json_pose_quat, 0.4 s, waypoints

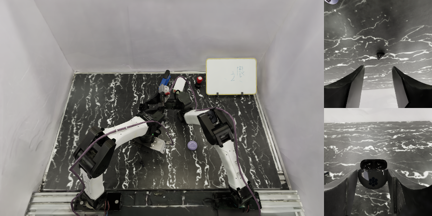R 437 102 109, 0 99 11, 100 0 0, 49. L 274 145 49, 8 15 -98, -92 39 -1, 47. Camera -123 31 975, 53 -1 -84, -1 -100 0
{"right": {"position": [0.437, 0.102, 0.109], "rotation": [0.527, -0.473, -0.472, -0.526], "gripper": 0.049}, "left": {"position": [0.274, 0.145, 0.049], "rotation": [0.077, -0.550, 0.830, 0.042], "gripper": 0.047}}

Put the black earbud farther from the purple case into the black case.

{"right": {"gripper": 0.038}, "left": {"position": [0.272, 0.153, 0.039], "rotation": [0.086, -0.553, 0.826, 0.061], "gripper": 0.048}}
